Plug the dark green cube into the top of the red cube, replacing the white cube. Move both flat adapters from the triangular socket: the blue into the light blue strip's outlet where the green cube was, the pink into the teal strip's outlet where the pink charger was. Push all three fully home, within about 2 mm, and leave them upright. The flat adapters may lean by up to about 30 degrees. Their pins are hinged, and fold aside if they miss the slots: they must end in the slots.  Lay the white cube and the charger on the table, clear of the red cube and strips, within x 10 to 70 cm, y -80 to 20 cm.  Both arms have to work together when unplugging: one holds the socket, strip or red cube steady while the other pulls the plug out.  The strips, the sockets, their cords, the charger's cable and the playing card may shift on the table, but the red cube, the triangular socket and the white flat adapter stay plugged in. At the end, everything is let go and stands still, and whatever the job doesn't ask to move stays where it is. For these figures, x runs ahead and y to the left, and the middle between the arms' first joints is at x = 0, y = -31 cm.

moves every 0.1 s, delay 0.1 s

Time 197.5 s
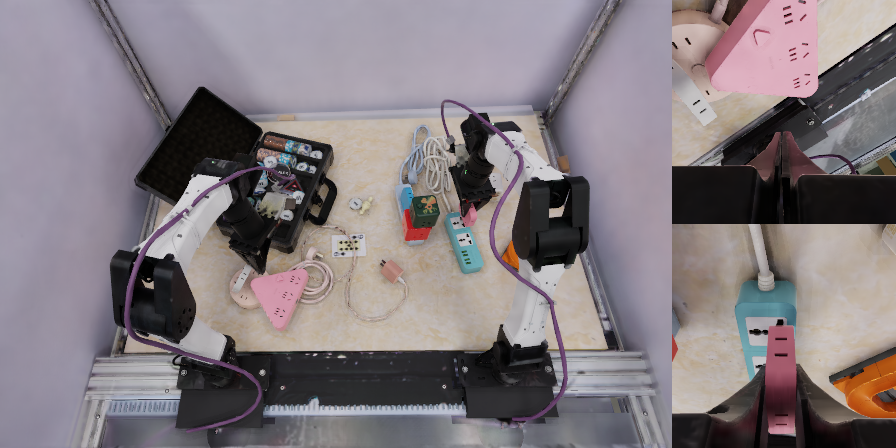C560 R574730386497600508599502517016 L455711340530594484582466453000

R500497500
hold
hold
hold
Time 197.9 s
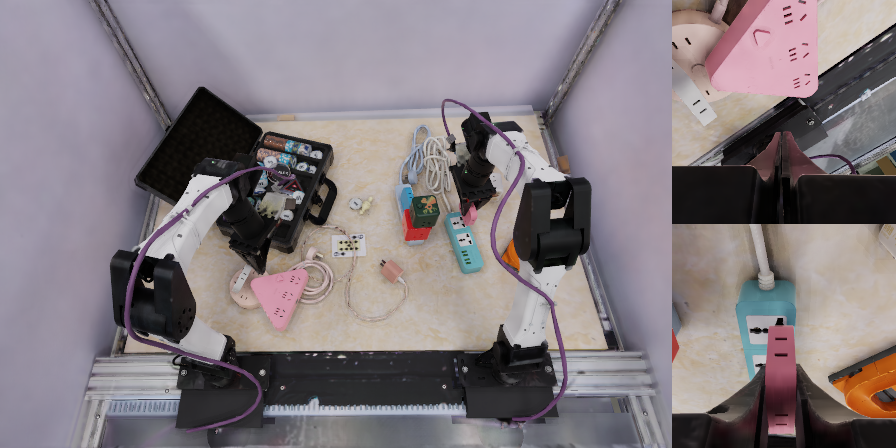C560 R574730386497600509599501517016 L455711340530594484582466453000

hold
R499502500
R498502501
R499505500
R499508500498500500490
R499511499497500500490
R499514498496500500490
R499515498496500499490
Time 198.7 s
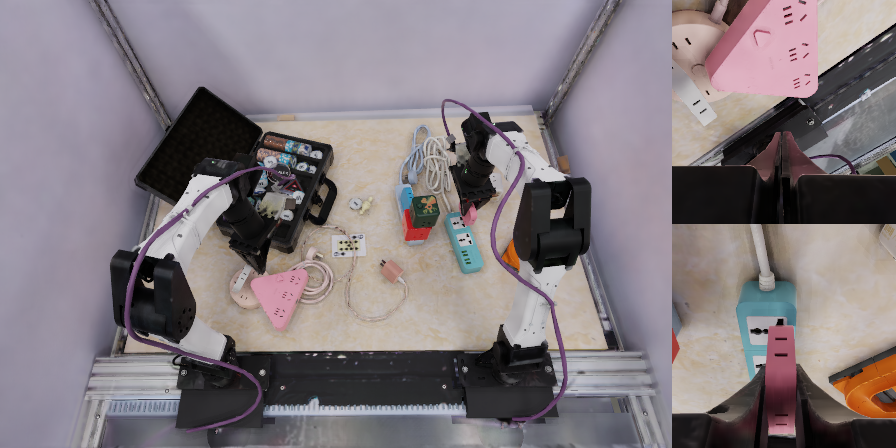C560 R574730386497600509598502517016 L455711340530594484582466453000

R499514498496500499490
R499514498496500499490
R499514498496500499490
R500514498496500499490
R499514498496500499490
R499513498496500499490
R500509498497500499490
R500504499
hold
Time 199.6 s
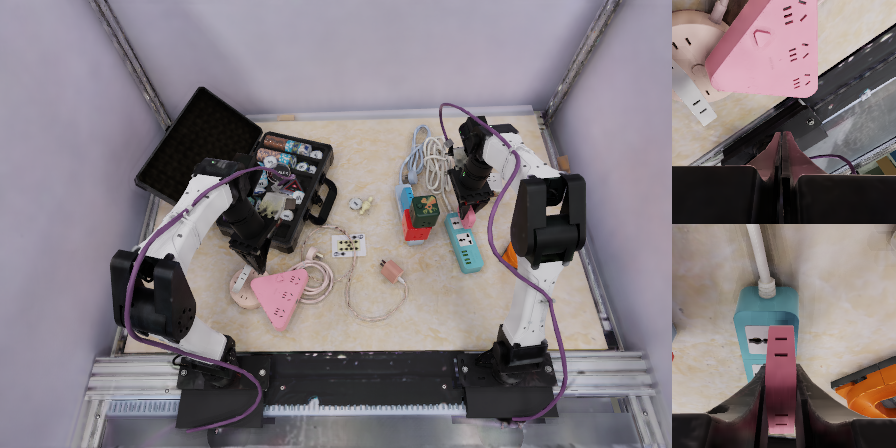C560 R574733386497600506598502517016 L455711340530594484582466453000

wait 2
R499505500
R499509500
R499512500
R499512500
R499514500
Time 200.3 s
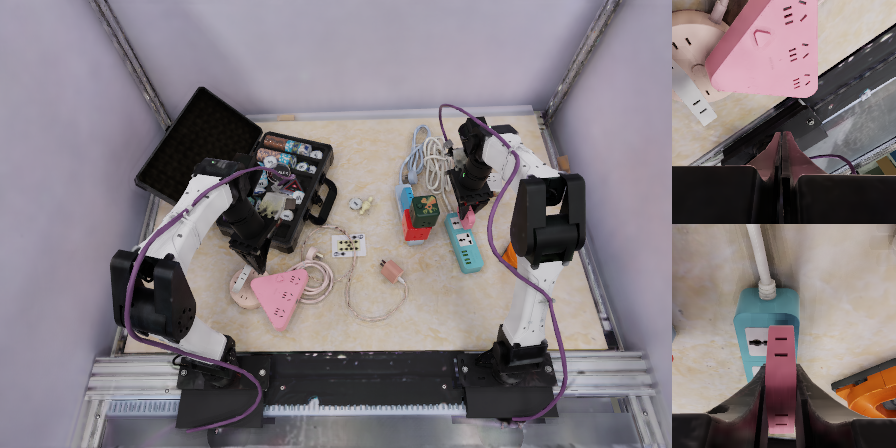C560 R574734386497600506598502517016 L455711340530594484582466453000

R499516500
R500517500
R500517500
R499519500
